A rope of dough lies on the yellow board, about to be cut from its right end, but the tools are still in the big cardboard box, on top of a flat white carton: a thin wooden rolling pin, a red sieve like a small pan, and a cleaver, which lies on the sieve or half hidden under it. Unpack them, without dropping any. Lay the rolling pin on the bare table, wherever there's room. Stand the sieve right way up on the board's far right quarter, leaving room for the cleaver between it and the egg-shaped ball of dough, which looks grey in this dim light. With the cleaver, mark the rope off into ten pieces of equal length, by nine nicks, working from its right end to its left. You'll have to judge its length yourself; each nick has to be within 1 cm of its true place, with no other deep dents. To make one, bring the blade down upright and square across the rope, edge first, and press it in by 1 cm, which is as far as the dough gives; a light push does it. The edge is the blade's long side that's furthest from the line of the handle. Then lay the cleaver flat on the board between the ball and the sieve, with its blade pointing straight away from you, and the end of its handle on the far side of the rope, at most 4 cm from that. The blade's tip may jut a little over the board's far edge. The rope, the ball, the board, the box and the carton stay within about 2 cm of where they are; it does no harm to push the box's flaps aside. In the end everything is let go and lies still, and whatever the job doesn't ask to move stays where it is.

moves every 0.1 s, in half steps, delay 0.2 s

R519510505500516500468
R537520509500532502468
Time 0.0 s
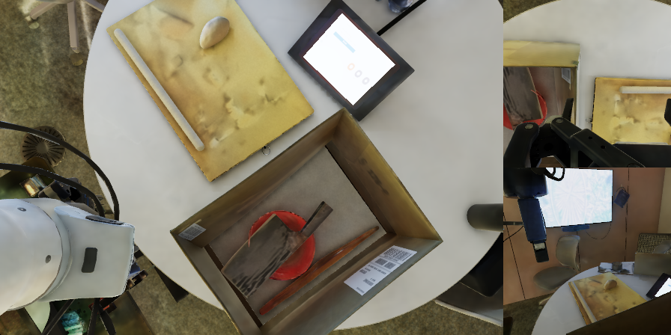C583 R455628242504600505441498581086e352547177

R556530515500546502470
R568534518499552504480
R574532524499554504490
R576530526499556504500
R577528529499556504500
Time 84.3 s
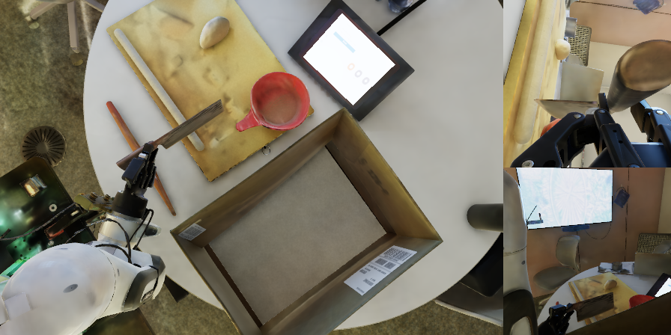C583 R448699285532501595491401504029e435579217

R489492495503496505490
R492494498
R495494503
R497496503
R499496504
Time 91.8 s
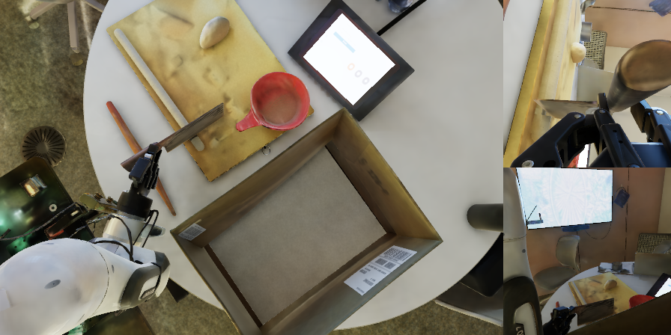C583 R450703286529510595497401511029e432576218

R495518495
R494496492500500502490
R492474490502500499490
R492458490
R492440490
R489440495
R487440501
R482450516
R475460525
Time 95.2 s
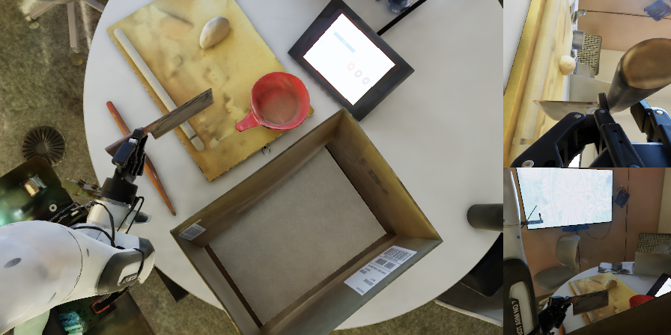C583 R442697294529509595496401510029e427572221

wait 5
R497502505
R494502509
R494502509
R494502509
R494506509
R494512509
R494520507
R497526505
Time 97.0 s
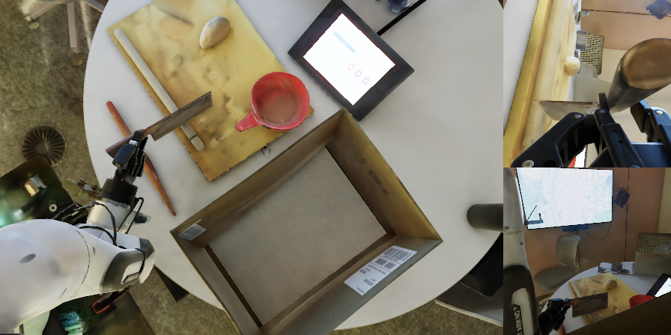C583 R442701293529509595498401510029e429575222

R504528509496498501490
R502526509
R502522509
R500520508
R500520508
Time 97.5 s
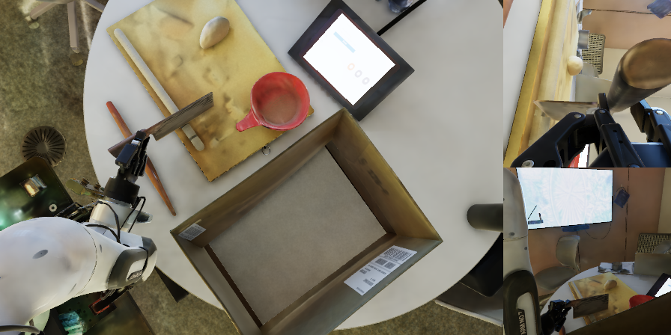C583 R442702294529509595498401510029e429576222

R499498504498498500490
R498476501500498498490
R496460501
R496442501
R492446506
R487454511
R479472520
R473486526
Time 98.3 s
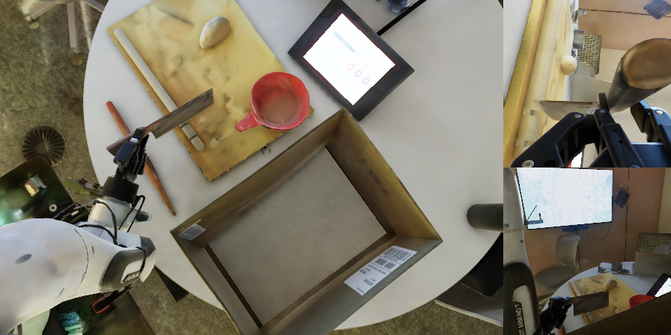C583 R442697295529508595496401509029e427573222

R473494528
R475498529
R480500524
R486500517
R488502516
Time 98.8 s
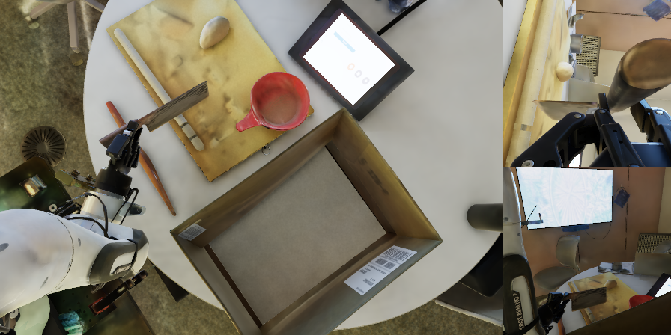C583 R438696299529508595498400509029e425572223

R490506516
R488508518e509508498
R487508520e513510499
R492508517
R500506510
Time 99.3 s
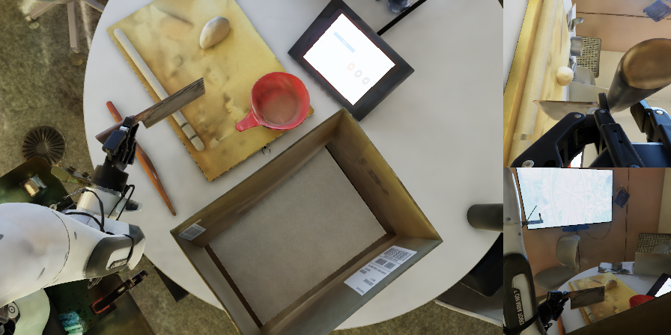C583 R436697301528509595498400509029e424572224

R504504507
R507504506
R505504505
R505504505
R503502505
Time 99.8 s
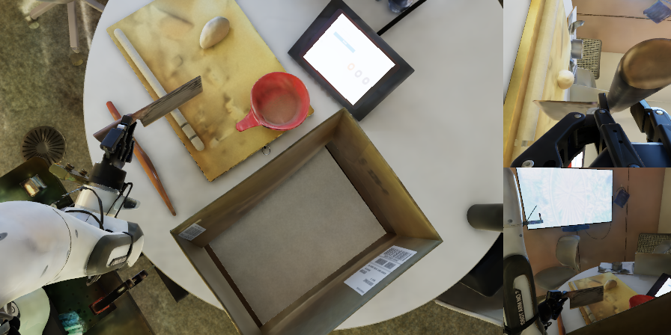C583 R435697302528509595498400510029e425573224

R501502504
hold
hold
hold
hold
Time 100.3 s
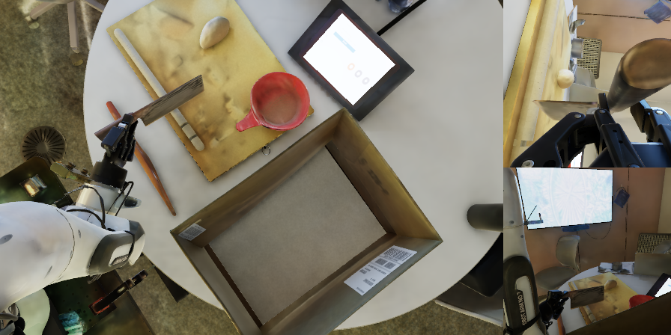C583 R436697303529509595497401510029e426573224

hold
R500500502
R497502503
R497506503
R497512503
R498518501
R500524502
R500526502e527530500
R500526500e529534501
R500526502
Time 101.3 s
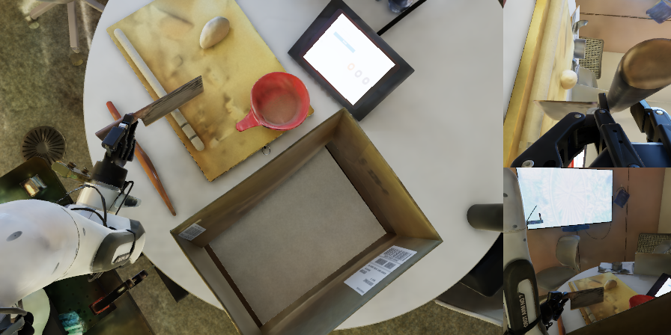C583 R436700303529509595497401511029e427575224

R500526502498498501490
R498522501
R496520501
R494518499
R493518496
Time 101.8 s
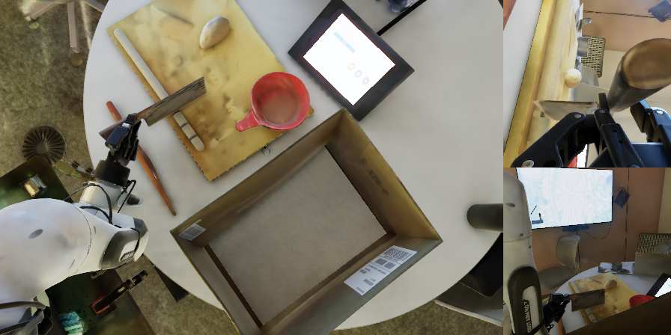C583 R437703304530509595497401511029e430578224

R493518496
R493518496
R491496494
R490474491502498500490
R490456491e484462472
R490440491e471446466
R486440497
R485442503
R478458513
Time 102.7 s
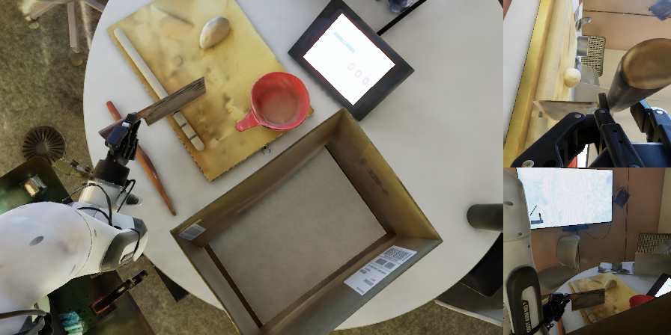C583 R436700304530510595498401511029e430577223

R474470523
R474478523
R476484521e492492500
R481488520e498496500
R488490514
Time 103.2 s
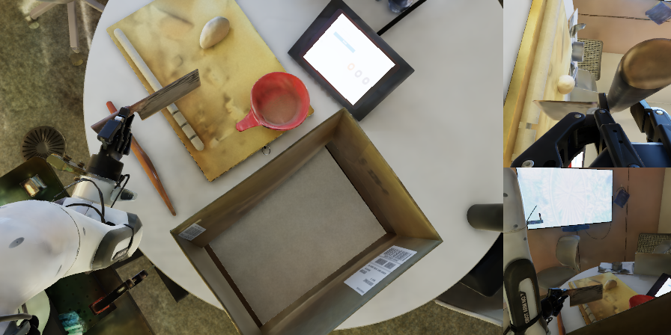C583 R432698308529509595498401510029e428575222

R495492511
R497494512
R496496516
R496496518e512510493
R499496514e513508491
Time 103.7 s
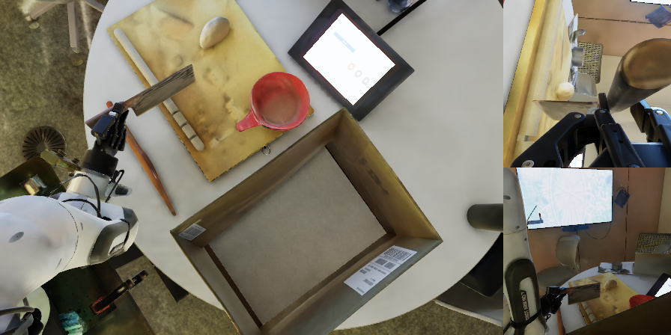C583 R430698310528509595497401511029e429576222

R502494509
R505492503
R506490501
R503488503
R503488503
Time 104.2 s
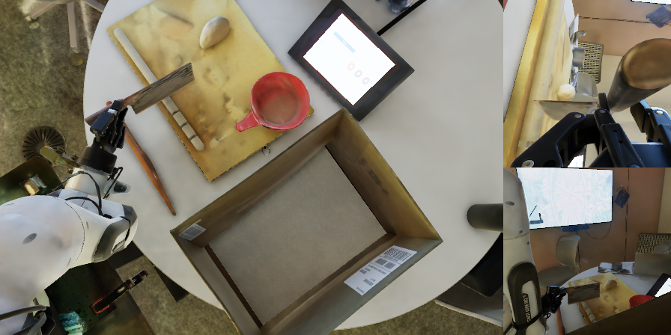C583 R429699311529510595498401511029e431577222

R501488502
R502490500
R502492499
R502494499
R502494499
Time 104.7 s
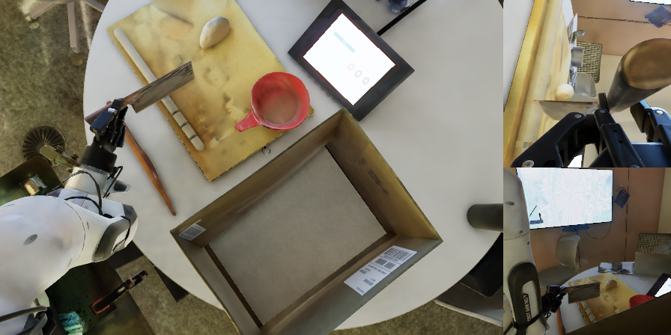C583 R429698312529509595497401510028e431577222

R500492498
R500494498
R499494498
R499496498
R497498497
R497498497
R497500497
hold
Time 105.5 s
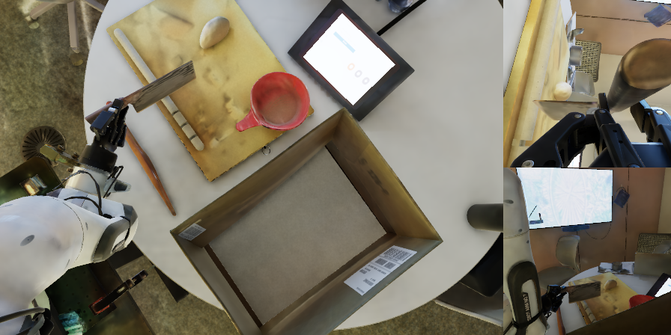C583 R430697312529508595496401510028e430577221

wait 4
R500504502
R500508502
R500512502
R500516502
R500520502e525526492
R500524502e529530491
R500526502
R499526504
R501526506
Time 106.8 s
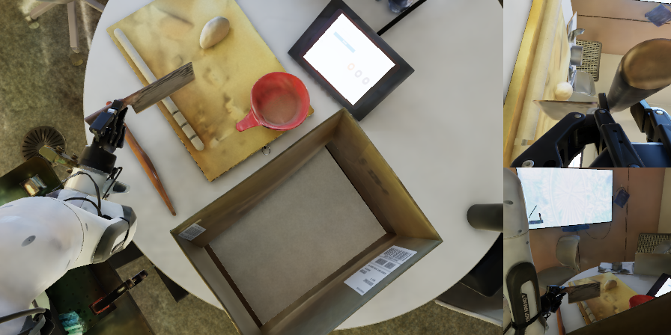C583 R429698311530509595497401511028e431577221

R500524508
R500524508e539542485
R501524506e539542483
R501526506
R500530508500496502490
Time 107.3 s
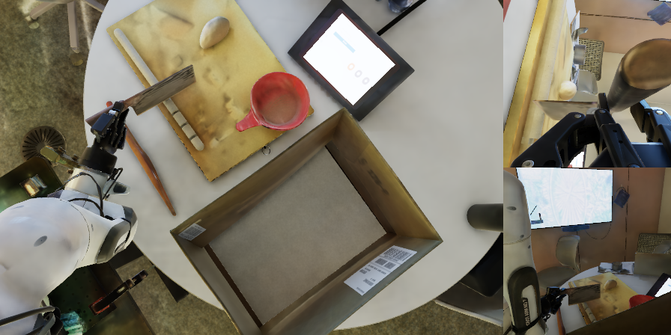C583 R429700311530509595497401511028e433579221

R500532510
R498534510497496503490
R498532510497496503490
R496530507495496503490e528532484
R496528507e527530484
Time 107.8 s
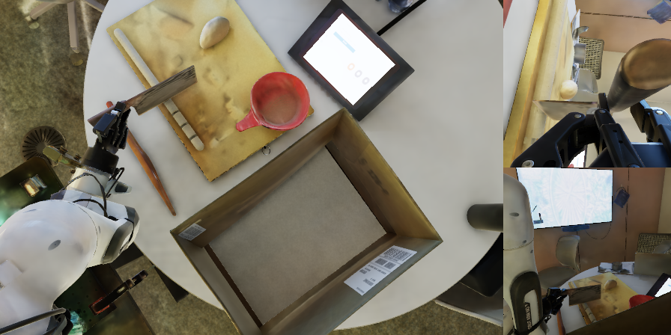C583 R430701311531509595497401511028e434581220

R496526507
R495524505
R495526505
R495522505
R495520503
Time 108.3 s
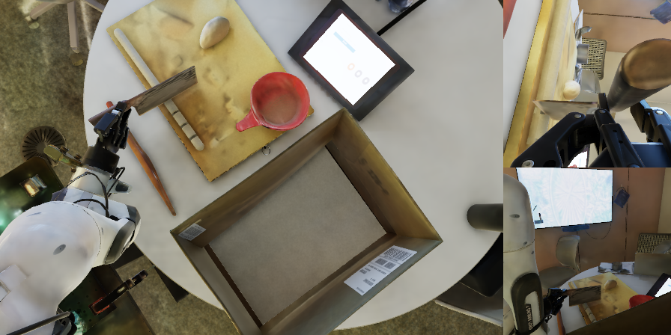C583 R430702312530510595497401512028e436582219

R496518501
R494518499
R495516497
R495516497
R493494494500500502490
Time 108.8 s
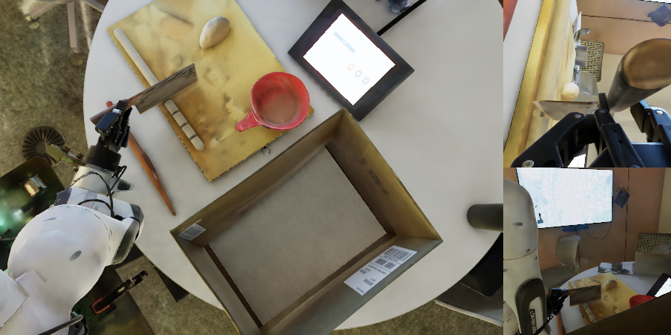C583 R430703313529509595496401511028e438584217

R492474492501500502490
R492456492
R492440490
R488440497
R487440503
R482450516e476464498
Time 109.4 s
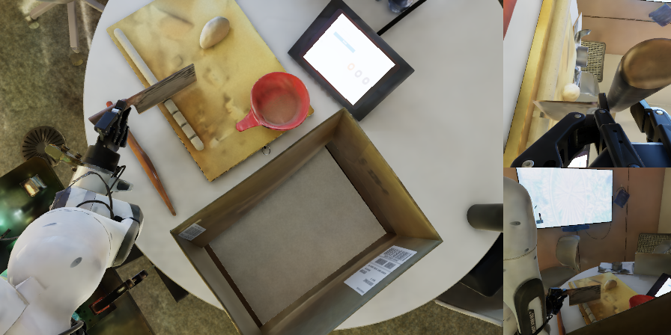C583 R429701313529510595498401511028e438583216

R478460523e483478502
R479466528
R482474524503502495490
R489480522503504495490
R496484518501504494490e502504500
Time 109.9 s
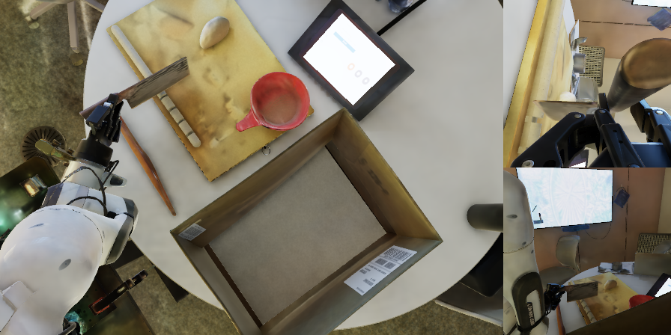C583 R425698316527510596499401511028e437582215

R500486518501504494490e504506499
R502486517503506495490
R504486517503506495490
R503486515503506495490
R503486511503506495490e503504497
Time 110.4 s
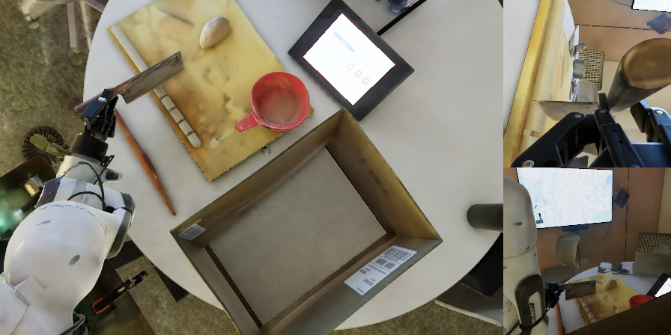C583 R422699319526510596499401511028e439585215

R506484508503506497490e501500496
R507482504501506496490
R510482500501506496490
R508482500501504496490
R508482500501504496490
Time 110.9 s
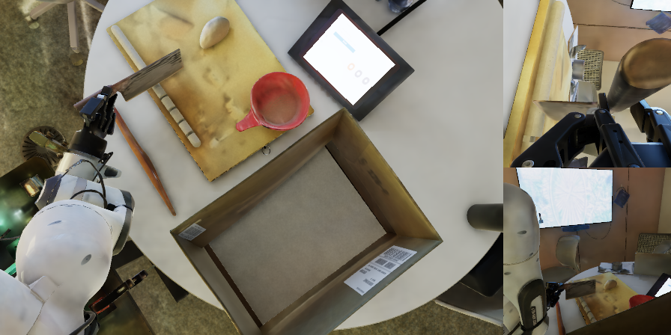C583 R422700321527510596499401510028e440587215

R508482500501504496490
R506482499
R504484499
R503486497
R499490496
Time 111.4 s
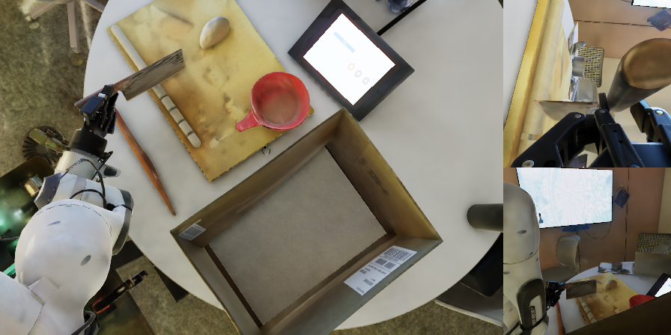C583 R423699321529510595498401511028e440587215

R497494495
R495496497
R497500497
hold
hold
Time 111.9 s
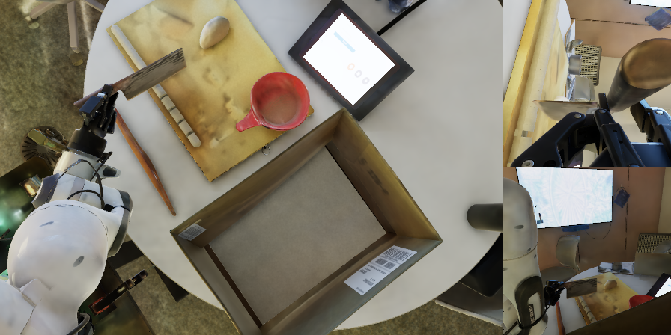C583 R423697320529509595497401510028e439585215

hold
hold
hold
hold
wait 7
R496500507
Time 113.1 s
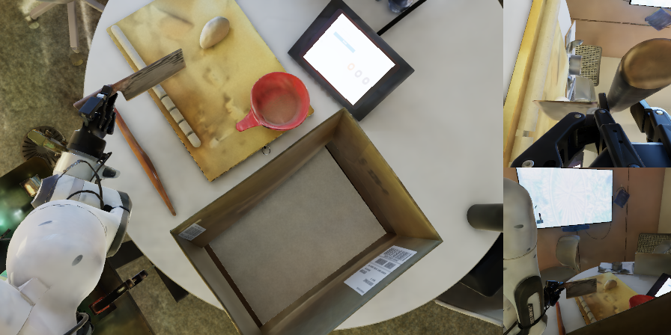C583 R423697321529509595497401510028e439585215

R491500510
R488500514
R486502517e516524492
R488500514e522528485
R493502511
R499504506
R501506502
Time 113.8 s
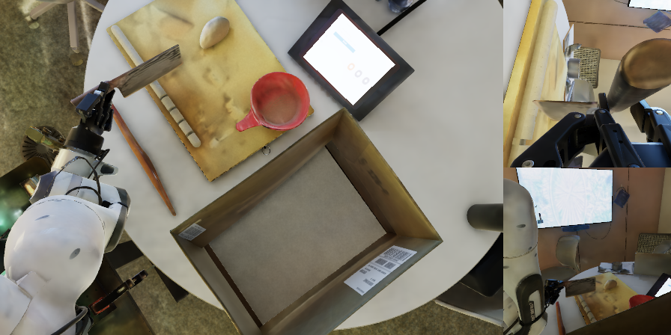C583 R421697323528508596498400509028e439585216

R500506502
R500506502
R498506501
R500504502
hold
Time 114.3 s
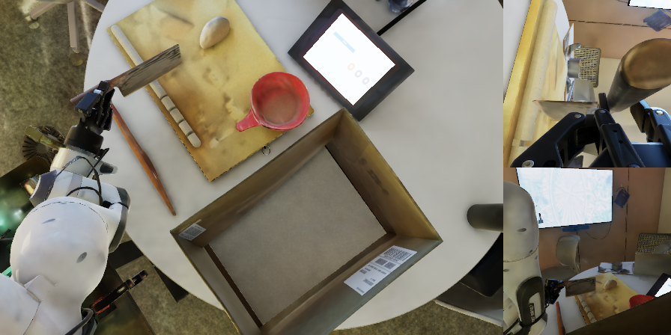C583 R421697323529509595498401510028e440587215

hold
R496498501
R496498501
R496498501
R496498499
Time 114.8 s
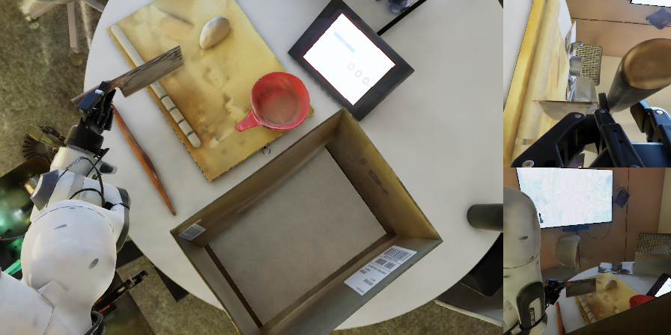C583 R421698323530509595498401510028e442589213

R496498499
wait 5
R500502498
R498506500
R498510500
R498514500e514526493
R500514500e519532488
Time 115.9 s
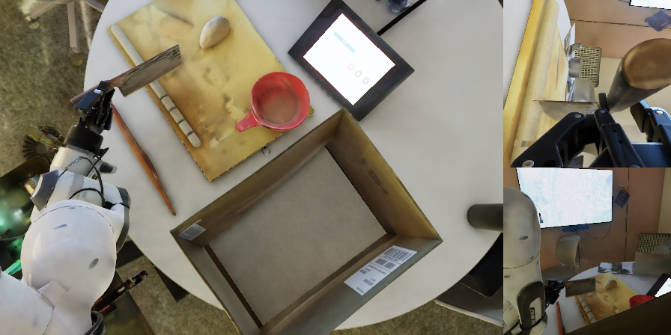C583 R421698323529509595497401510028e442589213

R502518500
R506518499
R508520500
R508518500
R508518502e525542481
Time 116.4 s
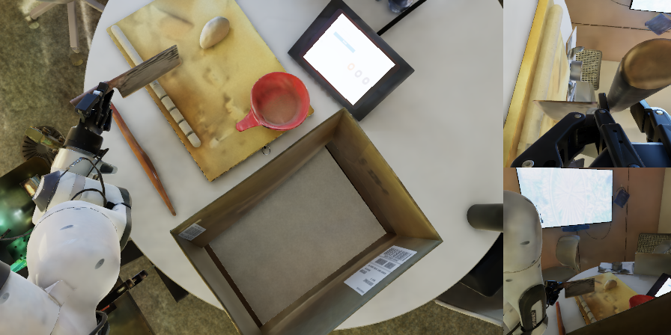C583 R420699323528509596497401510028e443591213

R506518499e526544479
R506522499
R506524499
R506526501
R508526502497504503490
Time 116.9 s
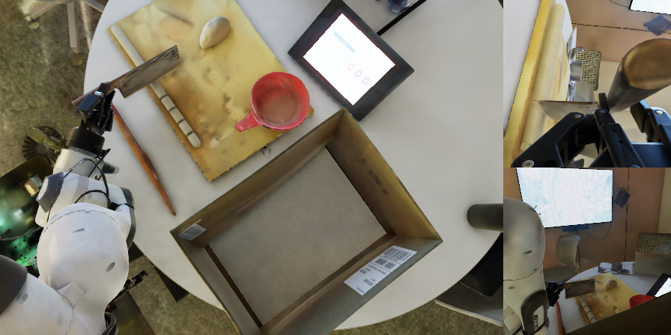C583 R420701323527508596496401510028e445594212

R507526504495504503490
R508524502495504503490e516532483
R506520501e516528483
R504518499
R504518499497504503490
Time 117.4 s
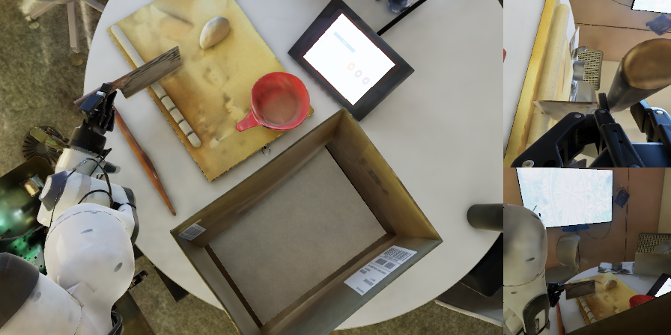C583 R420702324528509596496401511028e446596212

R504516499497504503490
R504516499497504503490
R505516497497504503490
R503516497
R503516497
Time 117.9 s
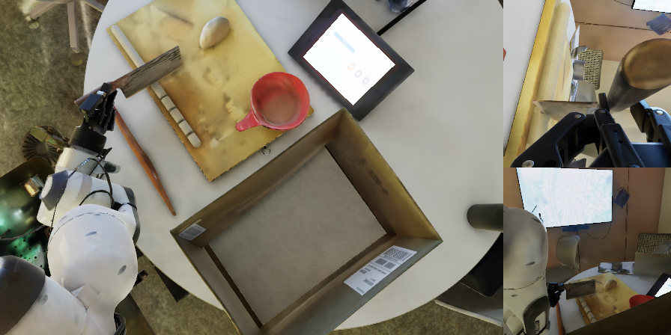C583 R421702324528509595496401511028e447597211

R503516495
R503516495
R501516494
R502510490498500501490
R503504486500500502490
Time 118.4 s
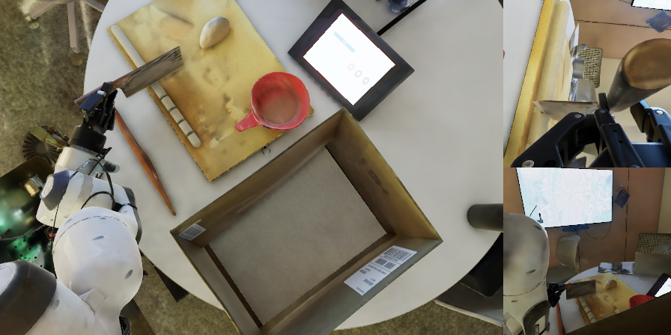C583 R421702324529509595496401510028e448599209

R506494483
R509486480
R509476480
R509466478e492464471
R508458477e491458471
R507448481
